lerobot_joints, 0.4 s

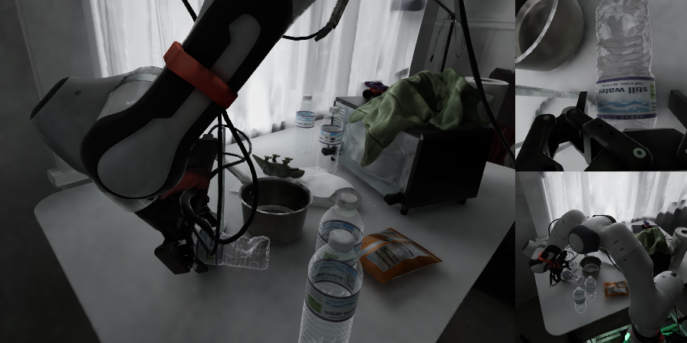R joints 27 50 9 -88 -33 109 14, 526 251 32, -12 -55 -83, -66 66 -35, 88. Camera 120 491 412, 69 -58 -43, -63 -77 4
{"j1.pos": 26.7, "j2.pos": 50.1, "j3.pos": 9.2, "j4.pos": -88.4, "j5.pos": -32.8, "j6.pos": 108.5, "j7.pos": 14.4, "grip.pos": 100}

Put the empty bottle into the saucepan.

{"j1.pos": 26.8, "j2.pos": 50.6, "j3.pos": 9.1, "j4.pos": -87.8, "j5.pos": -33.4, "j6.pos": 108.4, "j7.pos": 14.7, "grip.pos": 100}
